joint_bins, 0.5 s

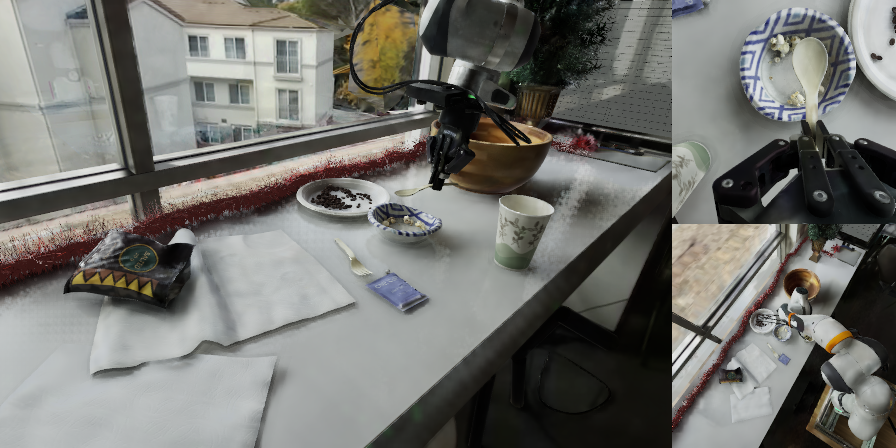R joints -13 35 -19 -101 32 128 64, 584 -273 99, 7 24 -97, 92 -38 -3, 11. Camera 166 404 384, 65 -62 -45, -68 -73 3

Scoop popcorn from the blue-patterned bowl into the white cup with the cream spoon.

127 133 129 129 131 130 126 0
